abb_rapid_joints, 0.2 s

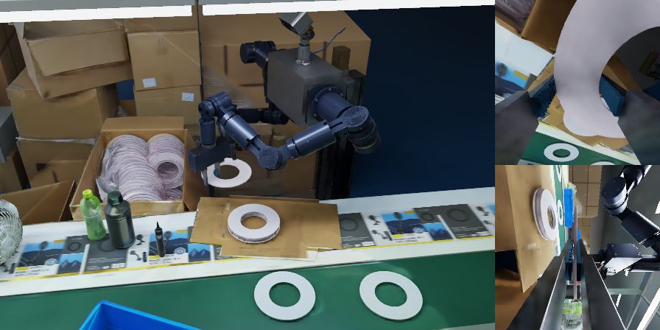R joints 94 -109 69 99 61 -61 22, 384 22 141, 23 97 0, 1 0 100, 4. L joints -149 -109 145 -68 -43 114 7, 519 117 140, -2 -1 -100, -96 -29 3, 49. Torso joints 529. Base. Camera 1002 1490 1201, -35 -75 -56, -91 42 0
T_ROB_R: MoveAbsJ [94.0,-109.5,68.9,99.0,61.2,-61.0,22.5], vmax, fine, tool0;
T_ROB_R: g_MoveTo 4.2;
T_ROB_L: MoveAbsJ [-149.1,-108.8,144.5,-67.6,-42.7,113.8,6.8], vmax, fine, tool0;
T_ROB_L: g_MoveTo 48.6;
Set_torso [528.9];
Set_base [0.0,0.0,0.0];

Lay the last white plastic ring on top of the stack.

T_ROB_R: MoveAbsJ [93.9,-109.5,68.9,99.5,61.2,-60.9,22.4], vmax, fine, tool0;
T_ROB_R: g_MoveTo 0.0;
T_ROB_L: g_MoveTo 36.1;
